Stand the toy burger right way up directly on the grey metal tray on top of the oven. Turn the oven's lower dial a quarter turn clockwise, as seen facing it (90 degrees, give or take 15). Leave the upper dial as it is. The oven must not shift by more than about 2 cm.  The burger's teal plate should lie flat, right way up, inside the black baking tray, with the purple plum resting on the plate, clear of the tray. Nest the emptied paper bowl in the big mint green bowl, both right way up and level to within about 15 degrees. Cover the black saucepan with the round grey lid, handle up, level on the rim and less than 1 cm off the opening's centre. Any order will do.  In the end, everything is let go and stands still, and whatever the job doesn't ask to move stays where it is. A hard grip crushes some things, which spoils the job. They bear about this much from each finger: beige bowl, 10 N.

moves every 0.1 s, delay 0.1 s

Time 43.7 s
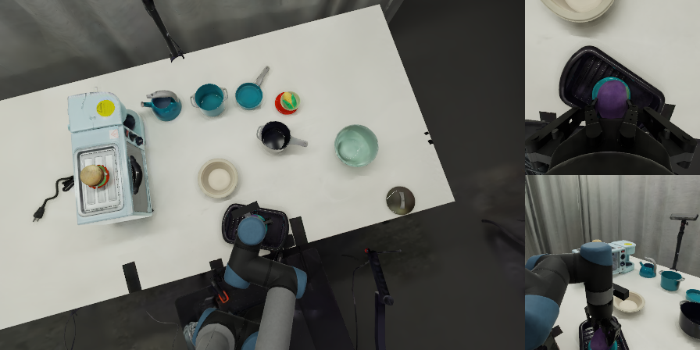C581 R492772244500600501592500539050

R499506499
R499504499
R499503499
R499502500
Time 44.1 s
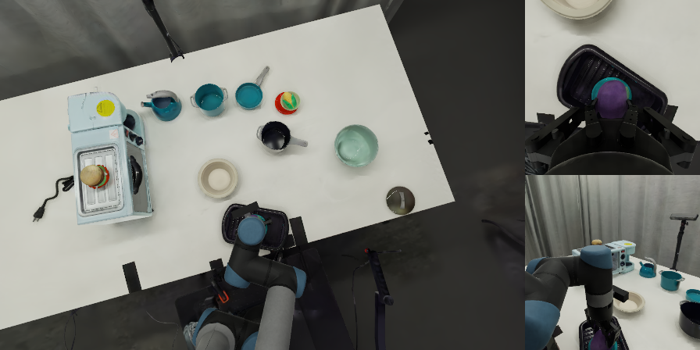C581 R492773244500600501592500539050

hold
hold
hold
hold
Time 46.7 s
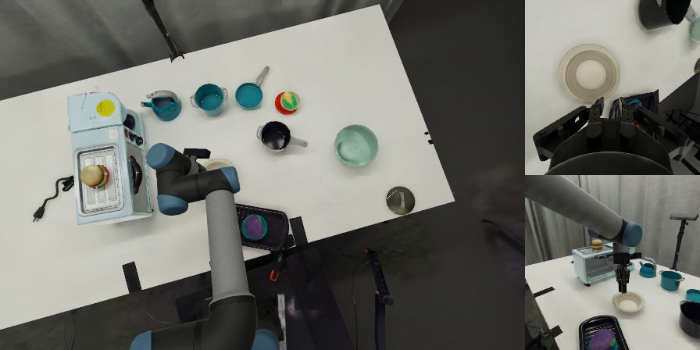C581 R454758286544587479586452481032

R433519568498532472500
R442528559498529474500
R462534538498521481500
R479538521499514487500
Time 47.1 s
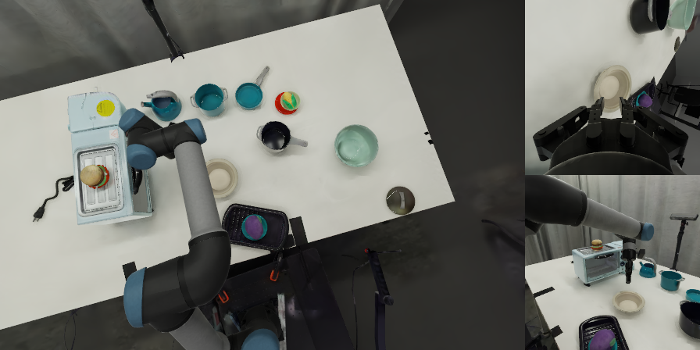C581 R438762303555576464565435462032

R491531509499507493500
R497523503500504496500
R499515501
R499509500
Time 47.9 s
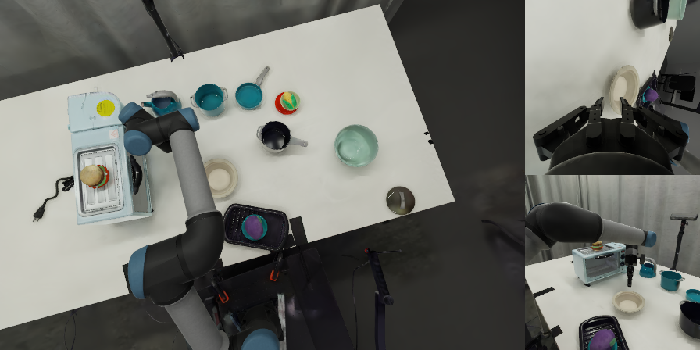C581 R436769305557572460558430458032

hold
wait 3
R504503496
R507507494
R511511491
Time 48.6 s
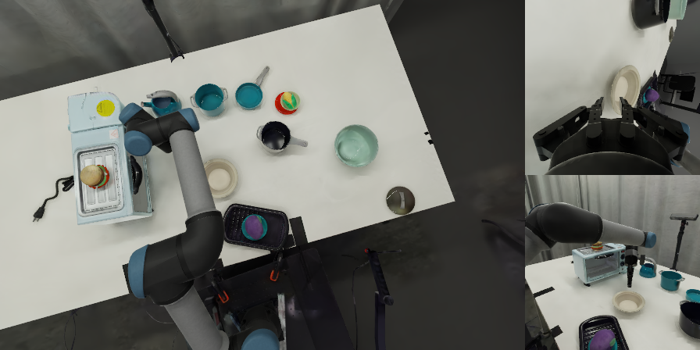C581 R436770305557572460558430458032

R510508493
R511508493
R511508493
R511508493
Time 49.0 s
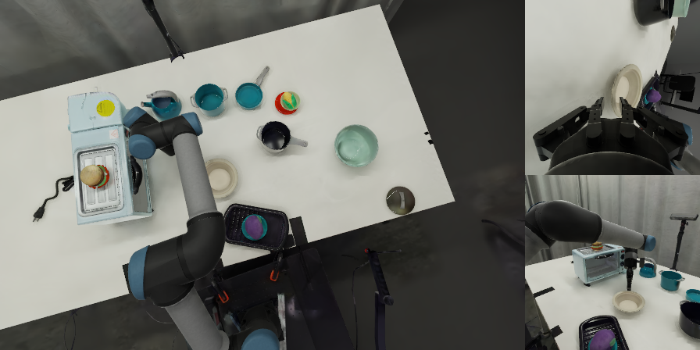C581 R439774303557571460558430458032

R511507493
R510505494
R509504494500500501485
R509503495500500501485
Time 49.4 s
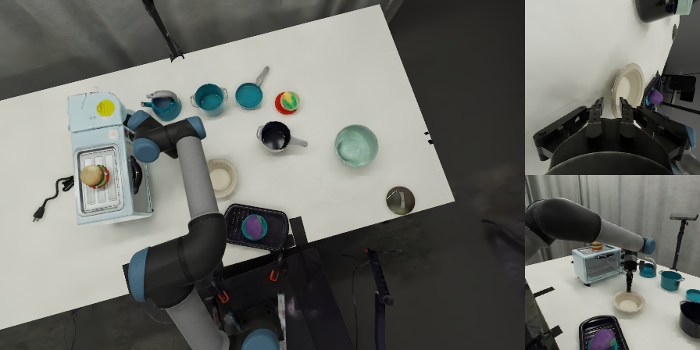C581 R441776301557571460558430459032

R509502495500500501485
R509502495
R509501495500500500495
R508501496
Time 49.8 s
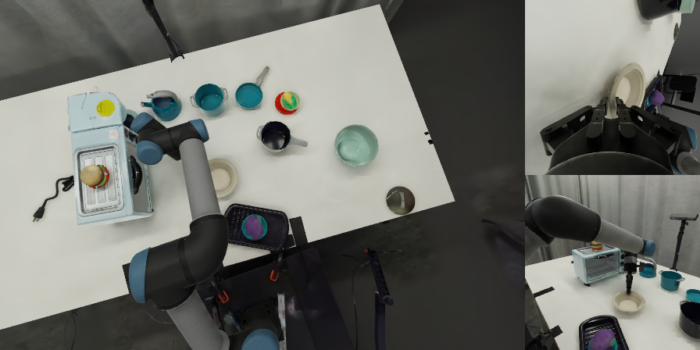C581 R443778300557572459559430459017

R508500496
R507500497
R506499497
R505498498
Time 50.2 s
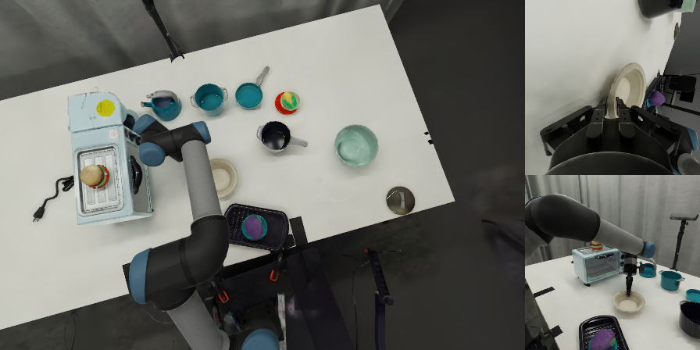C581 R444779299557571459558430459017

R505498498
R505498498
R505498498
R504498499
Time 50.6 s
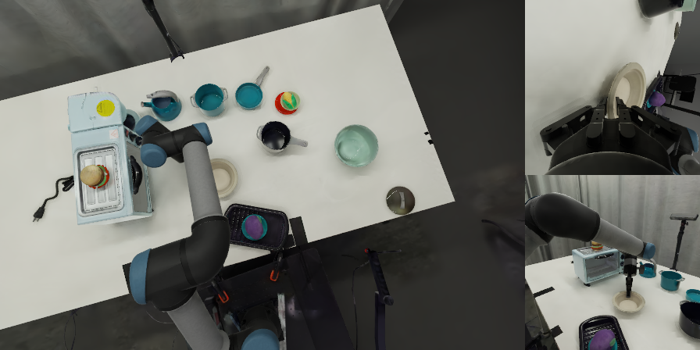C581 R445780298557571459558430459017

R503498499
R502498500
R502499500
R502499500
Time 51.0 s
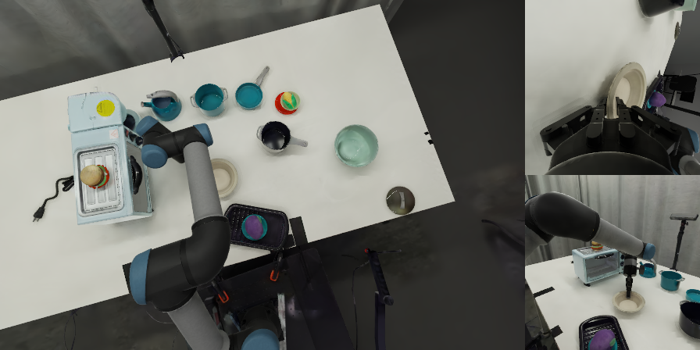C581 R445780298557571460558430459017

R502500500
R502500500
R502501500
hold
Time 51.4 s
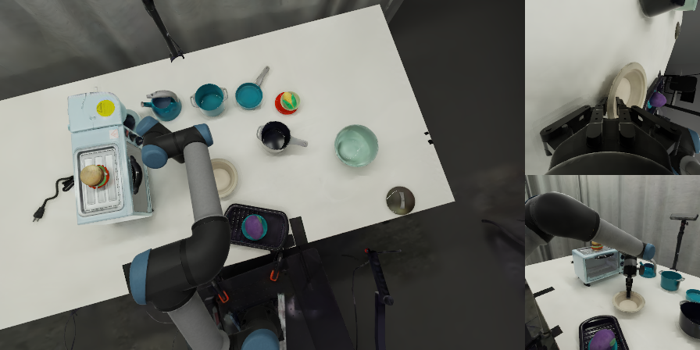C581 R445781298557572460559430459017

R501501500
R501502500
R501502501
R501502501
R501502500
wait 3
R501502500
R500503500
R500502500
hold
hold
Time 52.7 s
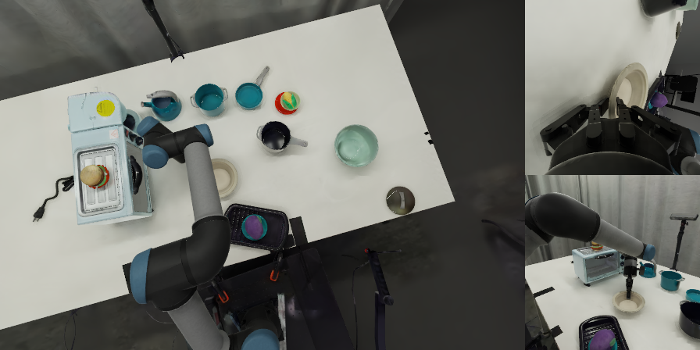C581 R446781298557572460558430459017

hold
hold
R500501500500500500493
R500501500500500500493
R500501500500500500493
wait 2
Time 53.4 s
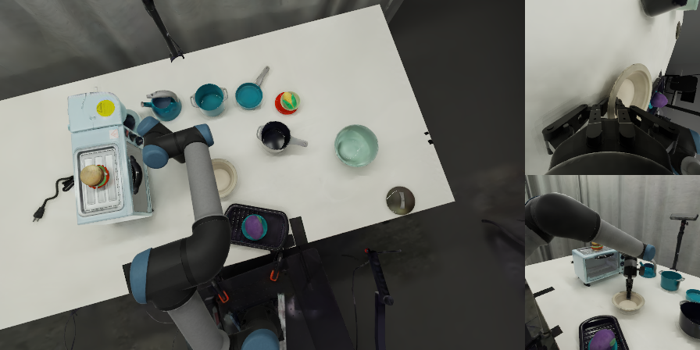C581 R446782298557572460558430459010

hold
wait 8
R500489498
R501478496
R502458493
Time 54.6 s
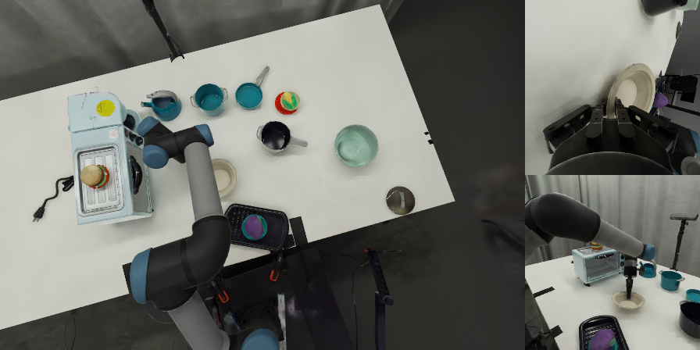C581 R446780298557571459558430459010

R503440491
R507427490
R511419489
R529423492501497501500
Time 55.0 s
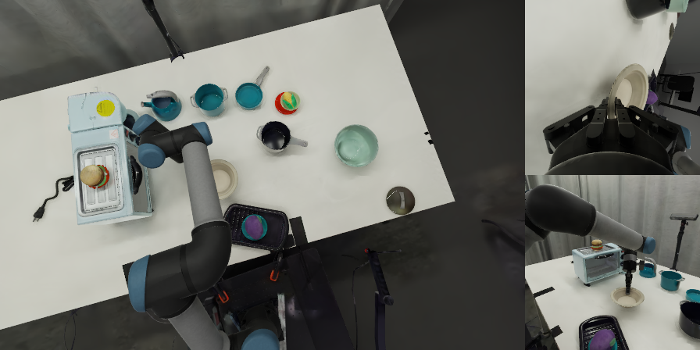C581 R447768295557571459558430459011

R547429494502494502500
R569444498502491503500
R586457501502488504500
R597468503502487504500
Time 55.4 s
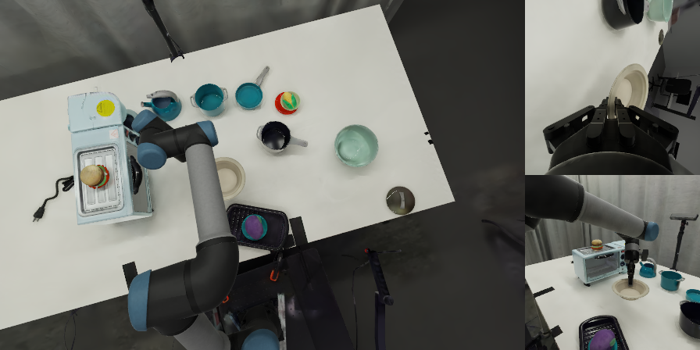C581 R459753294558572462562431462011

R604475505503486505500
R607481508503486505500
R608484510503485504500
R609489514503485504500
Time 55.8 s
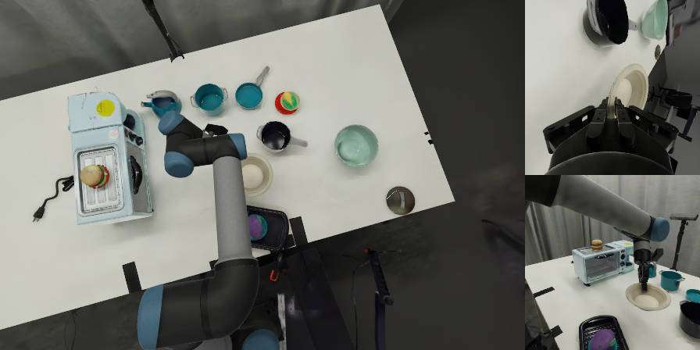C581 R484749296558575470569434469011

R609492517502485504500
R608495521502485504500
R607498524502486504500
R607500527502486504500
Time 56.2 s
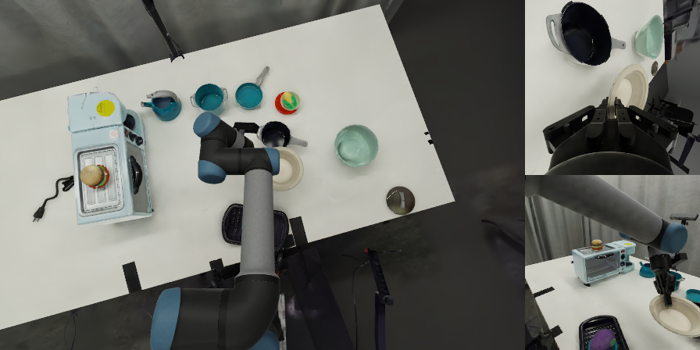C581 R513749301559578480575438478011

R606502529502486504500
R606503530503486504500
R606505530502485504500
R606507530502485504500
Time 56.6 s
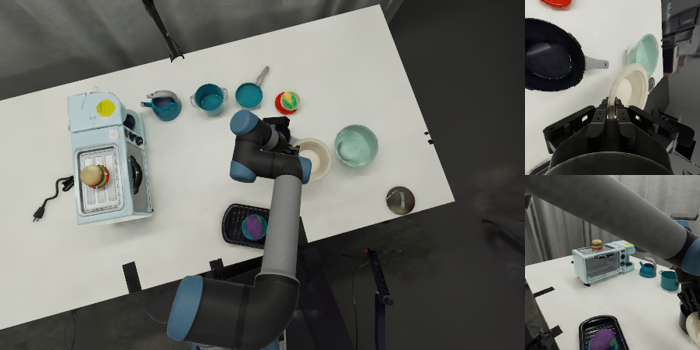C581 R535750308558581487579441485011

R606508530502485504500
R601507530502486503500
R596506529502487503500
R579504524502489503500
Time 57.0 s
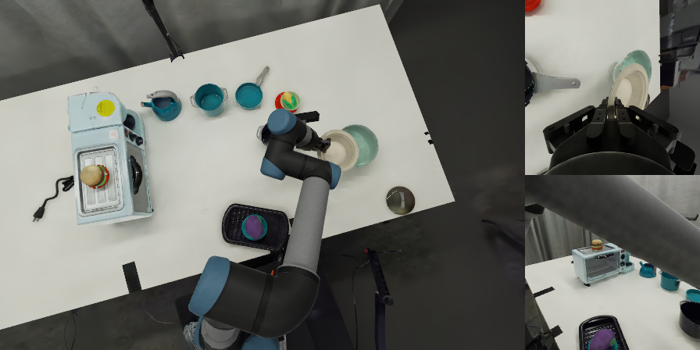C581 R560752315556583495583444494011

R564503520502492502500
R543501514501494501500
R527499509501497501500
R515498506
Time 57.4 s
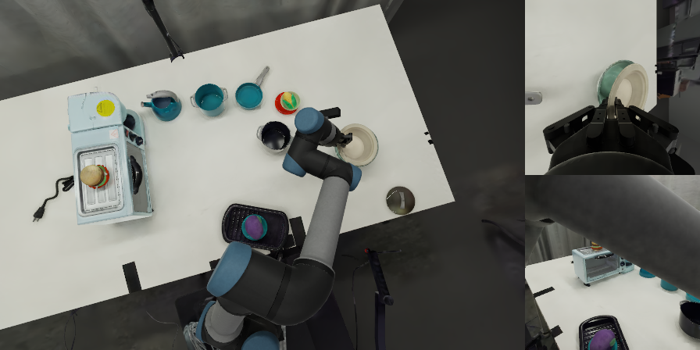C581 R574754319554584499584445499011

R507497504
R504497503
R502497502
R501497502
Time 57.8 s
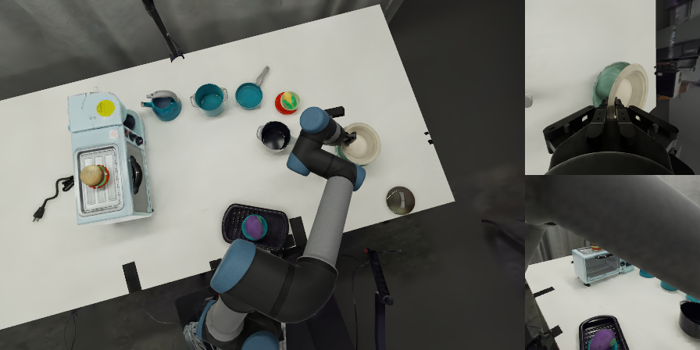C581 R576754319554584499584446500011

R501497501
hold
hold
hold
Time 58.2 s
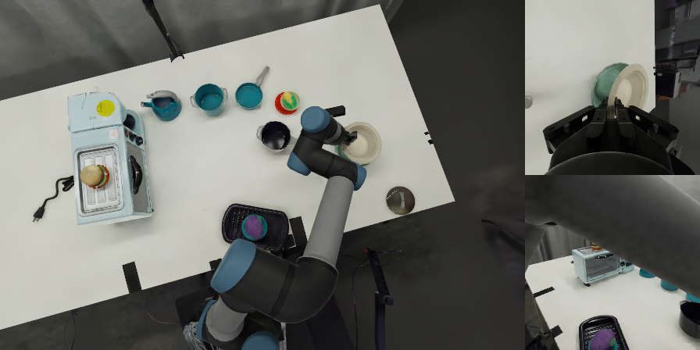C581 R576753320554584500584446499011

hold
R499506500
R500512500
R500519500
R500525500
R500527500
R500528499
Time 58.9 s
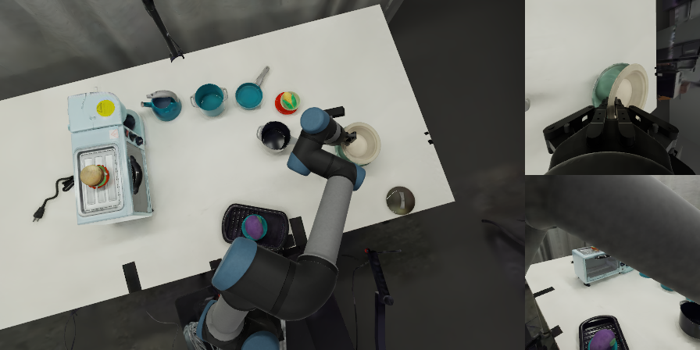C581 R576757320554584500584446499011

R500522499
R500516499
R500511499
R499507498
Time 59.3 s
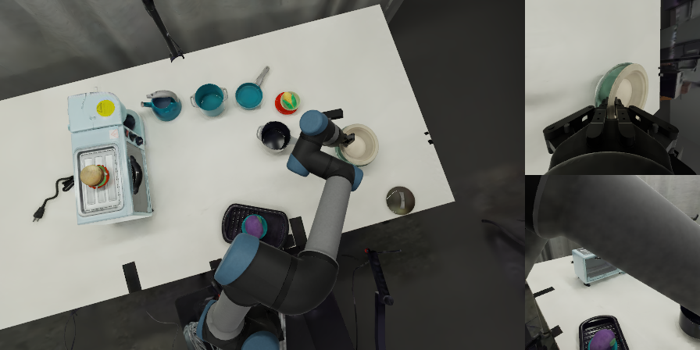C581 R576761320554584500584446499011

R499505498
R499505498
R499504499
R500503499
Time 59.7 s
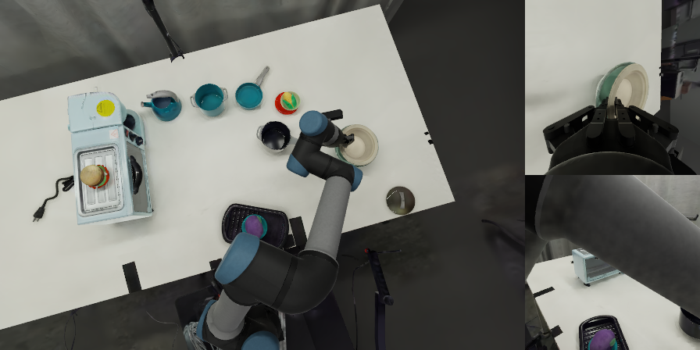C581 R576762320554584500584446499011

hold
hold
hold
hold
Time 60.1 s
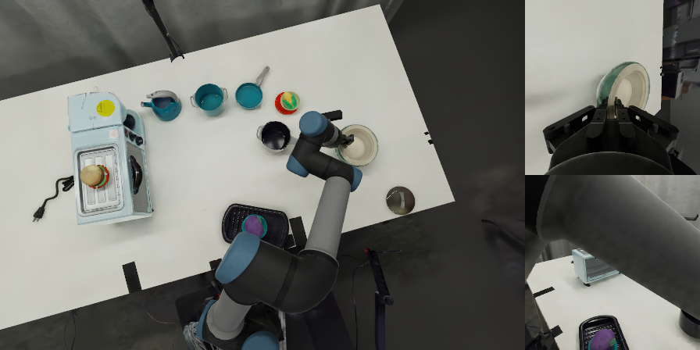C581 R576762320554584500584446499011

hold
R500499500500500500508
R500499500500500500508
R495491500500500500508
R490484500500500500508
R485475501
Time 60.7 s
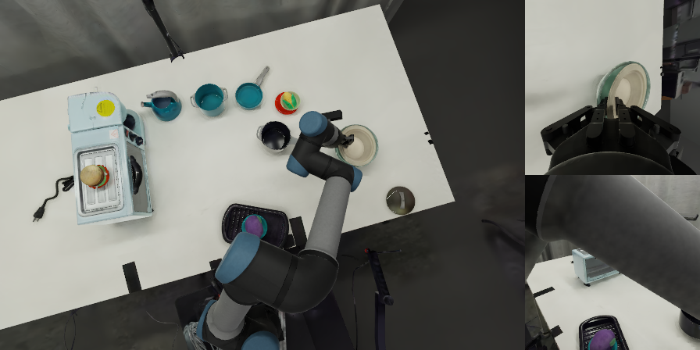C581 R576762320554584499584446500019

R482468501
R481460502
R481454502
R494450495501500502500
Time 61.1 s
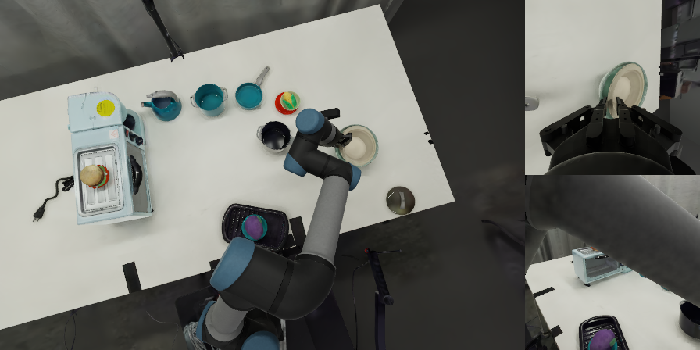C581 R571754319554584499584446500019

R508448488501500505500
R534460474500500512514
R556473462500500517514
R574485453499501522514
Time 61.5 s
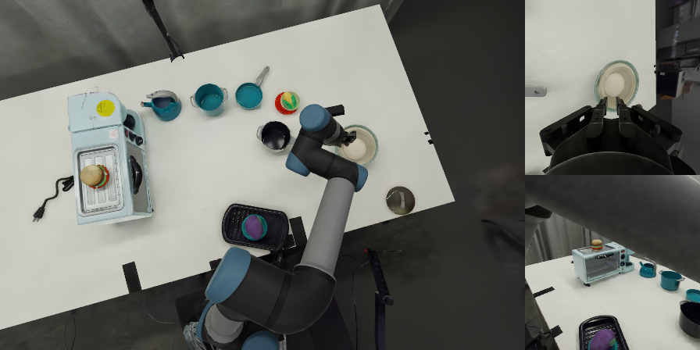C581 R578746314546589498589454500023

R584493447499501524514
R590497444499501525505
R592499442500501526500
R593502441500501526500
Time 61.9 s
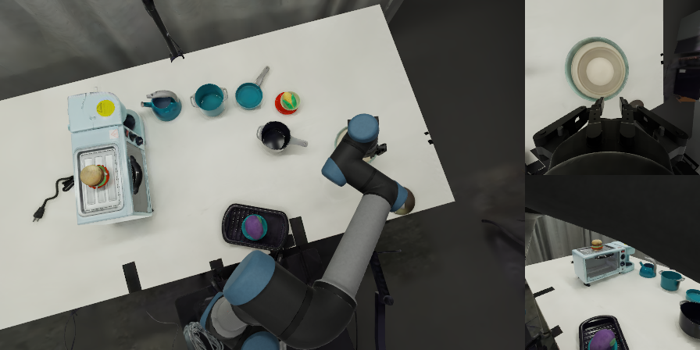C581 R599746301527596496596473500032

R592506440500501526500
R591513439499501527500
R589519438499501527500
R583525440499501526500
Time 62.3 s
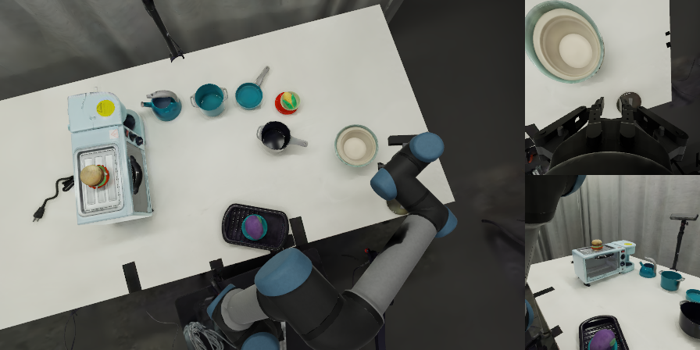C581 R618748288507600495600492499032

R577529442499501525500
R563527452499501521500
R551524461500501517500
R534516474500501511500
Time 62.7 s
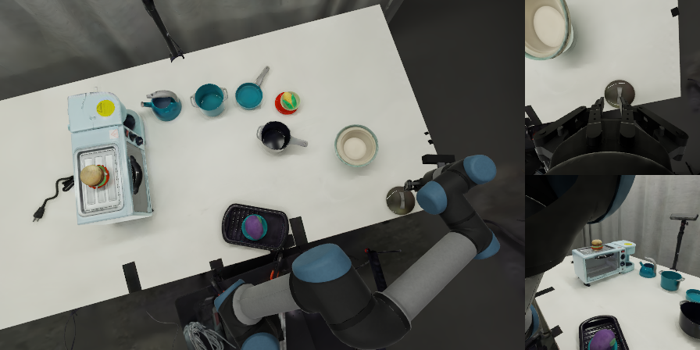C581 R636755275488599494599512499032

R520510484500501507500
R511505492500500503500
R505502497
R503501499
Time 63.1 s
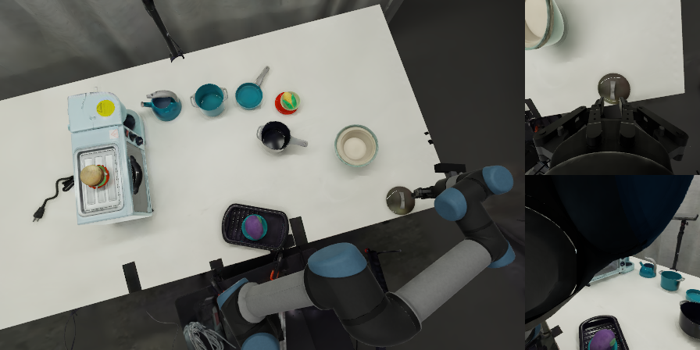C581 R641757271482598494598518498032

hold
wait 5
R498508500
R496517499
R494529498500501500500
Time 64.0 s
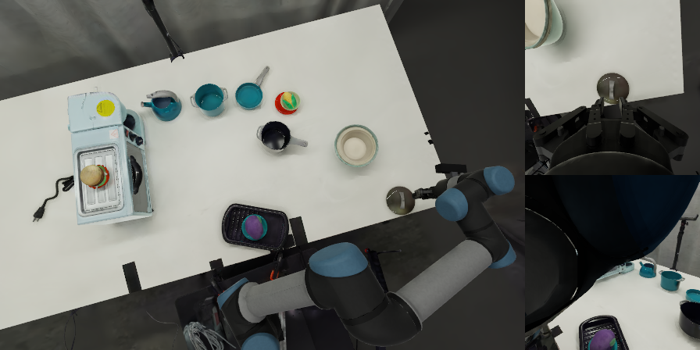C581 R641758271482598494598518498032

R491539497
R490546496
R489550495500502501500
R489548496
